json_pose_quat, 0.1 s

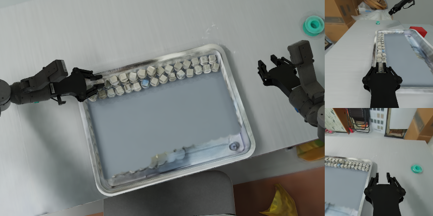R 449 -274 151, 77 27 -57, 33 -94 -1, 29. L 452 167 82, 18 -90 -38, -98 -20 0, 17. Camera 127 22 1134, 22 -2 -98, -8 -100 0
{"right": {"position": [0.449, -0.274, 0.151], "rotation": [0.079, -0.875, -0.146, -0.454], "gripper": 0.029}, "left": {"position": [0.452, 0.167, 0.082], "rotation": [0.350, 0.644, -0.527, 0.430], "gripper": 0.017}}

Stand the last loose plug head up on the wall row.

{"right": {"rotation": [0.079, -0.875, -0.147, -0.455]}, "left": {"position": [0.456, 0.165, 0.075], "rotation": [0.361, 0.635, -0.524, 0.439], "gripper": 0.000}}
